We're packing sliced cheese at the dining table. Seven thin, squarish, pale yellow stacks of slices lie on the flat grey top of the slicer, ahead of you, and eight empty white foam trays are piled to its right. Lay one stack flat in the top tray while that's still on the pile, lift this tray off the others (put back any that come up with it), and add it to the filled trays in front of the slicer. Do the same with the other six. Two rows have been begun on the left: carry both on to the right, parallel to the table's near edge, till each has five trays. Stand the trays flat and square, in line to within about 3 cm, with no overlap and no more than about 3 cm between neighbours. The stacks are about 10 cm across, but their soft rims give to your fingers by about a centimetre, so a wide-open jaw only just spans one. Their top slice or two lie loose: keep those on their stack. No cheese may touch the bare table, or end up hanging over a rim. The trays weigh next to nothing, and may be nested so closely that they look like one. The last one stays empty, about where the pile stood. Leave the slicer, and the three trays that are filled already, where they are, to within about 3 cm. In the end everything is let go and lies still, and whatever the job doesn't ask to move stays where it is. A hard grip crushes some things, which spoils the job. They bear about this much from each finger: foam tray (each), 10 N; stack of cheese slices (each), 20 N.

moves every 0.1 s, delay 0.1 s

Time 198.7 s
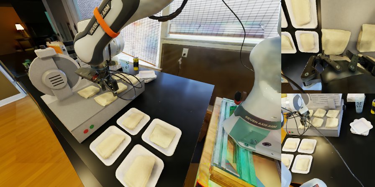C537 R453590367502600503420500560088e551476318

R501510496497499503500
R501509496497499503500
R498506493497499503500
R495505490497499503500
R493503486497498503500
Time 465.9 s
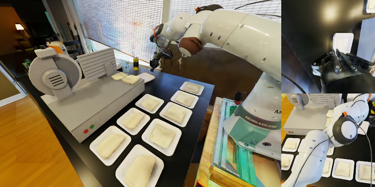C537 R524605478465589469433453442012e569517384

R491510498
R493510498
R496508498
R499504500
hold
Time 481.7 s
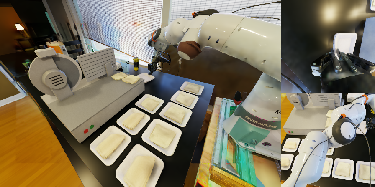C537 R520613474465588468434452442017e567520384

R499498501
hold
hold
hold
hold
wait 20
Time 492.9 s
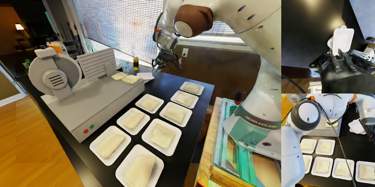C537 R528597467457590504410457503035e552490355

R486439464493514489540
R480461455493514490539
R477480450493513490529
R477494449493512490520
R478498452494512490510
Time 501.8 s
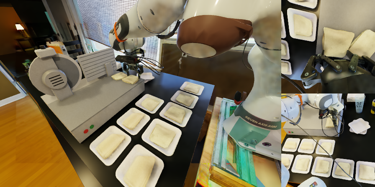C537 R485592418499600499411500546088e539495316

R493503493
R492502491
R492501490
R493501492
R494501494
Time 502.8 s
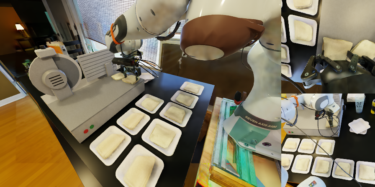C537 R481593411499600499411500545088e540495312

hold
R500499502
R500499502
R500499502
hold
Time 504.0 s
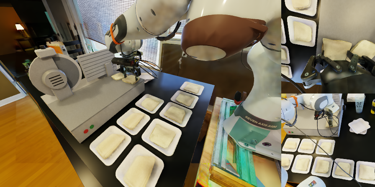C537 R480592411499600500411499546088e540494311

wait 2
R501498502
R501495502
R501486502
R501477501
R501462500
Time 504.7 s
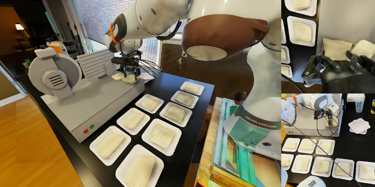C537 R480591412498600501412498547084e540494311

R502449498
R503447496497499498500
R502450494496499499500
R501465494496499499500
R501479495497500499500
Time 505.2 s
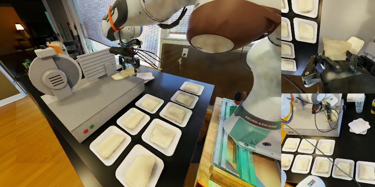C537 R480576413498600503412497547084e542490309

R502490495497499498500
R502495496498499497500
R502496496498499497500
R502496496498499497500
R500496497498499498500
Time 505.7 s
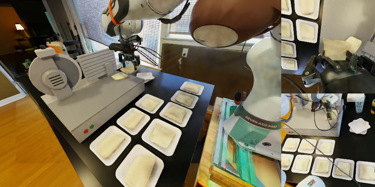C537 R481573412498600502412498547084e543488310

R499496498
R499497500
hold
hold
hold
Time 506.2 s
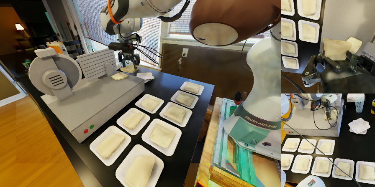C537 R481572411499600501411499546084e544487310

R499502499
R499502499
hold
hold
hold
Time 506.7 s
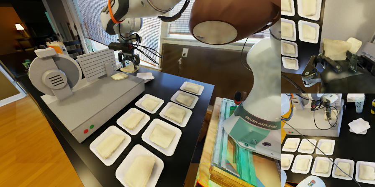C537 R480572411499600500411499546084e544487312

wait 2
R503502504e499501503
R508509515500497498500e498501513
R517519530499493497500e498501528
R525528547498487496500e499501546
R531533562498482497500e502501561
R534533571497479499500e508499571
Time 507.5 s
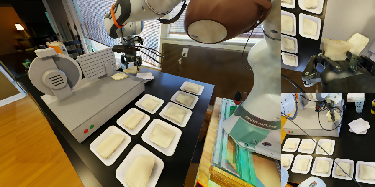C537 R487579421505600499408505539084e544487321

R534528575497476501500e515498576
R533521575497475503500e521497575
R529513572498474505500e526497570
R526506567500476506500e529496562
R522502558501478506500e528497551
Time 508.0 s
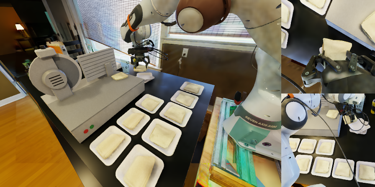C537 R501586447505600497401505514084e549487344

R517501546502481506500e524498539
R511503530501486504500e516500525
R505508514501491502500e507502513
R501513503500494500500
R500516498500496499500
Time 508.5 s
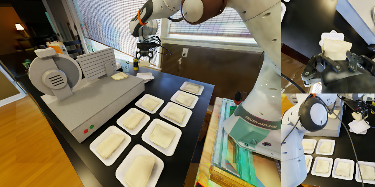C537 R506582463498600500400498498084e558485358

R501517497500497499500
R504517498
R506517499
R507516499
R506515500
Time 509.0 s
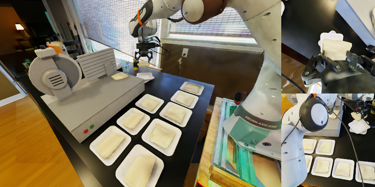C537 R505583462498600500400498495084e558485358

R503510500
R501505500
hold
R498498499
R498497499
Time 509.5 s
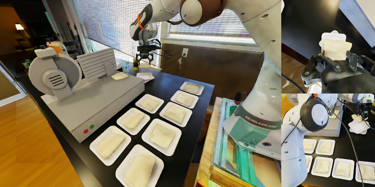C537 R507587462500600500400500494084e557486358

R498497499
R498497499
R499497499
R499497499
R500497500
R500498499
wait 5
R501511499
R500521499
R500535499499499499500
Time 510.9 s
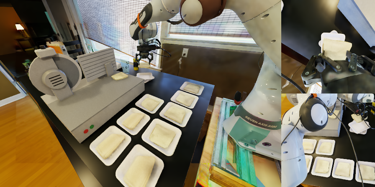C537 R507587461499600499400499495084e557487358

R498547501
R498553504
R498553506
R499545507
R498537508
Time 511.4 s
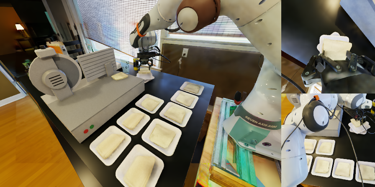C537 R507602460500600498400500495084e554492359

R497529508500500501500
R496523508
R496520509
R496519510
R495518510
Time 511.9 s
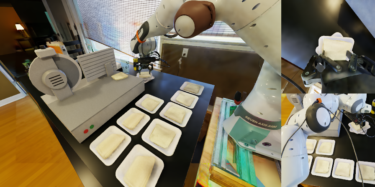C537 R507608459500600497400500495084e553495361

R495518509
R495518509
R495519509
R495516509
R495513510
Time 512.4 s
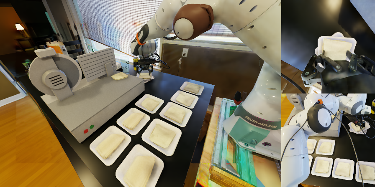C537 R507612459500600497400500495084e553497361

R495511510
R495509509
R496509509
R496509509
R497509508
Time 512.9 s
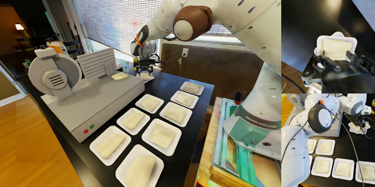C537 R507613460500600498400500495084e553498362

R498507506
R498504503
R498500501
hold
hold
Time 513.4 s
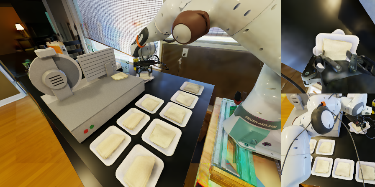C537 R506614462499600499400499494084e553500364

R501500498
R501499498
R501499498
R501499498
R501499498
R501499498
R501499498
R501499498
R501499498
R501499498
R501499498
R501499498
R501499498
R501499498
R501499498500500499505
R501499498500500499505
R501489499
R502478499
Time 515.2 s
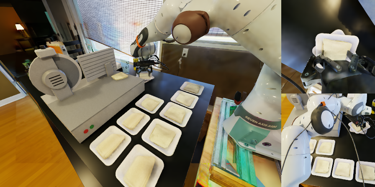C537 R505615462499600499400499494088e553500363

R507471500499501504500
R511467499499501508500
R519474498498501515460
R523483498498500521460
R526490498498500525460
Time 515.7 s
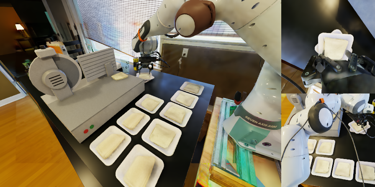C537 R508606463489599498401489496075e557493363

R527494498499500526460
R526494498500501526460
R524492498501501526463
R523490498501501526473
R522489499501501526483
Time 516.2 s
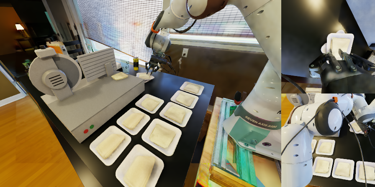C537 R518606462458591496409458500023e568483368

R523489501502501526493
R523489501502501526500
R521490501501500527500
R519490501501500526500
R513491502501500520500
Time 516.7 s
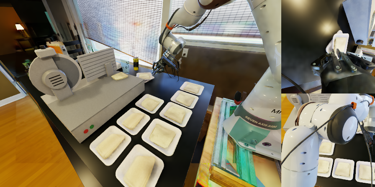C537 R525605462434575498425434502016e579480373

R505496503502500517500
R498500503502500514500
R493504503502500513500
R495507504501500512500
R497510506501500512500
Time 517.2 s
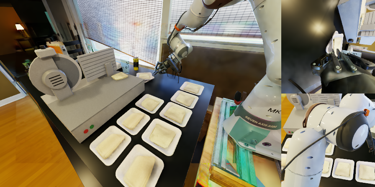C537 R527603461420560499440420503016e586480377

R498511508501500512500
R499510509502500510500
R499508511502500507500
R499505512502500505500
R498502513502499503500
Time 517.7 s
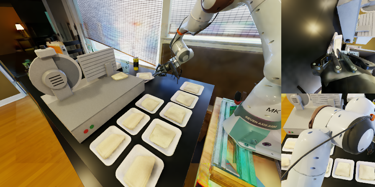C537 R526606460415552499448415504016e588483380

R498501513502499503500
R499501513502499502500
R500502512
R501503510
R501504507
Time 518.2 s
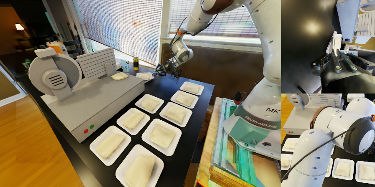C537 R526606462414550499450414503016e588485381

R500503504
hold
hold
R499498498
R500498498
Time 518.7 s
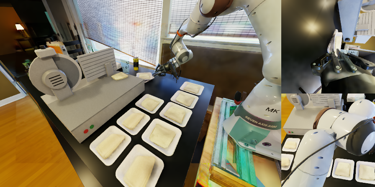C537 R526607464413550499450413502016e588487383

R501499498
R501499498
R501499498
R501499498
R501499498
R501499498
R501499498
R501499498
R501499498
R501499498
R501499498
R501499498
R501499498
R502500498
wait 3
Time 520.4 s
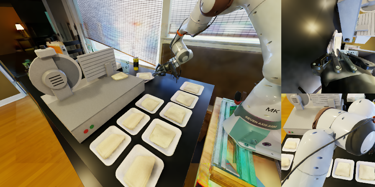C537 R526607463413550499450413502016e588486383

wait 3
R499502501
R498505501499500501500
R498505501
R498505501
R498505501
R498504501
R498504502
R498504502
R498502502
R497500503
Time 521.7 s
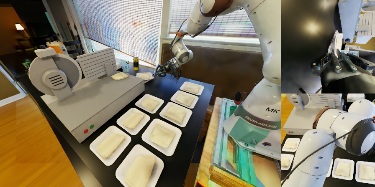C537 R526608462413550498450414503016e588487383

R497499504
R498498504
R499499504
R500499503
hold
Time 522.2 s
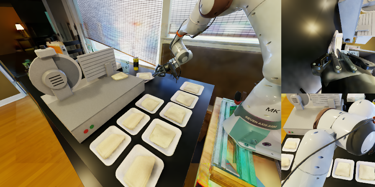C537 R525608463413550498450413503016e588487383

hold
hold
hold
R496501499
R493502499
R490504500
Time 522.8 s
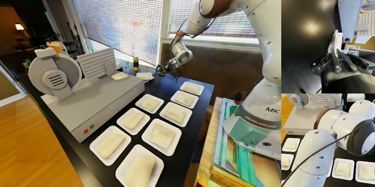C537 R525608463413549498451413503016e588488383

R488506500
R491506501
R492507501
R492507502
R491507502
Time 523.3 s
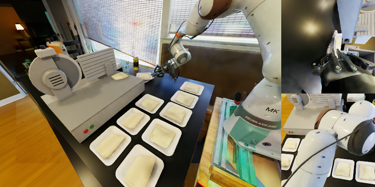C537 R522609462412547497453412504016e587489384

R493506502
R492507502501500497500
R492507502501501497500
R493507502501501497500
R495506502501501497500
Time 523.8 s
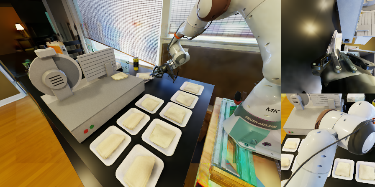C537 R519610462412547497453412503016e587490384

R498506502501501497500
R499505503501501497500
R499504503501501497500
R500504502501501497500
R500504502501501497500
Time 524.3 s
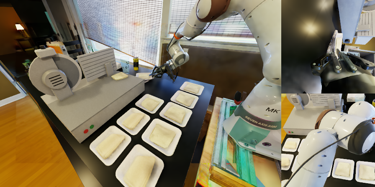C537 R519610463412547497453412503016e586491384

R500503501
hold
hold
hold
hold
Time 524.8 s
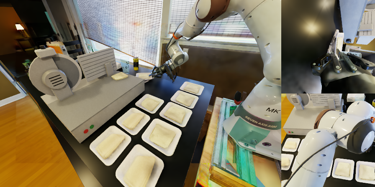C537 R518611463413549498451413503016e585491384

hold
hold
R499499498
R499499498
hold
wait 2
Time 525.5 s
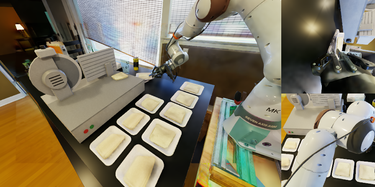C537 R518611463413549498451413503016e585491384

hold
R501499499500500500492
R500499499500500500492
R500498499500500502494
R499497499500500504500
R498495499500500507500
R497493498500499510500
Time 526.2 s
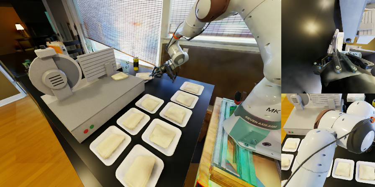C537 R518611463413549499451413503008e585491384

R497492498501499512500
R498492499501499513500
R498493500502499512500
R497494500502499511500
R499489501503499509500
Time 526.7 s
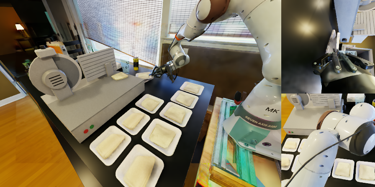C537 R517608463408539498461408505008e587492385

R500482501504499507500
R502477502505499506500
R503472501505499505500
R502474500505499505500
R502479498504499504500
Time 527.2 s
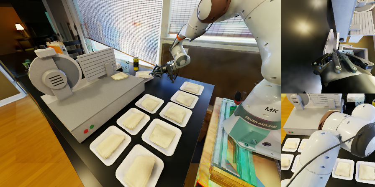C537 R518604464406535499465406503008e589492386

R502485495503499503500
R502489494502499503500
R502491494502499503500
R502491494502499503500
R502491496502500503500
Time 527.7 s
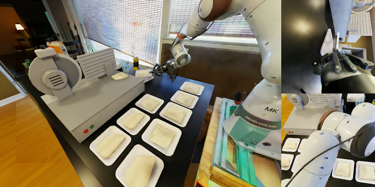C537 R518602464406533499467406502008e590490385

R501493497
R501495499
R500498500
R499500500
hold
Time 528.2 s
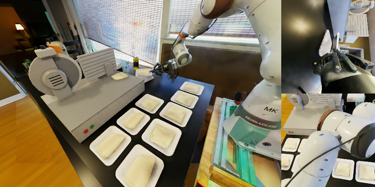C537 R519600463405531500469405501008e591489385

R499502501
R499502501
R500502501
R500502501
R500502501
R500502501
R500502501
R500502501
R500502501
R507501496500496500500
R514500491500492500500
R525499481500486501500
R535499474499481501500
